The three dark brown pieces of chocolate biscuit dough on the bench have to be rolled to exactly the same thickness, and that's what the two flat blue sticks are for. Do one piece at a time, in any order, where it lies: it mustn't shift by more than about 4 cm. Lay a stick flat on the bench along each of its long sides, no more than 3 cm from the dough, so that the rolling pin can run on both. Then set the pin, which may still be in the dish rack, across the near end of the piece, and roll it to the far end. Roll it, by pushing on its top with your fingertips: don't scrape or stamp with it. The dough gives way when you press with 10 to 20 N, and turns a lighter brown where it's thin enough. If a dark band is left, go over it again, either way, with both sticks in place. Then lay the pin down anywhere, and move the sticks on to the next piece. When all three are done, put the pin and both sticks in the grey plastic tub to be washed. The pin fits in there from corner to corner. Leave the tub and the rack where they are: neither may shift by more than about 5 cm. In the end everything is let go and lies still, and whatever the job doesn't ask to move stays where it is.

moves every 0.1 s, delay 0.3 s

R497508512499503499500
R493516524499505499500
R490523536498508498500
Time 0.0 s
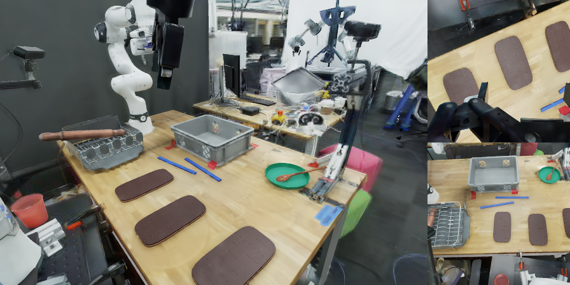C525 R470518354469594511468479592087e376444318

R490520534499507498500
R489521536499508498493
R488521537500509498493
R487522541500510497493
R488518533500508497500
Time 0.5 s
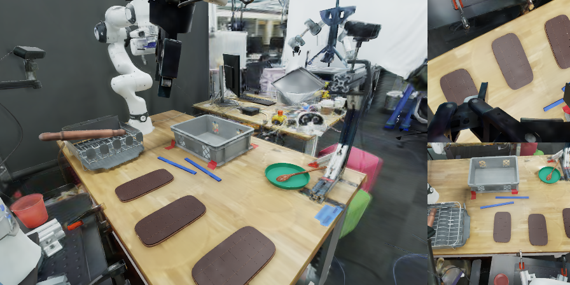C525 R469524362470595509472483594087e376444319

R488518534500508497500
R487519536501509497500
R487522540501510497500
R488518533500508498500
R488519533500508498493
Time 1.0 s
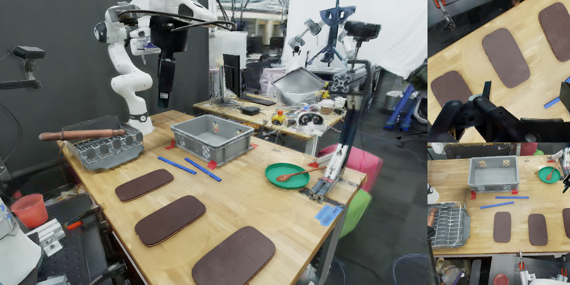C525 R465532374474596509481486597080e376444320

R489520535500509498493
R489524540500510498493
R491521534500508499500
R491522535500508499500
R491523536500509499500
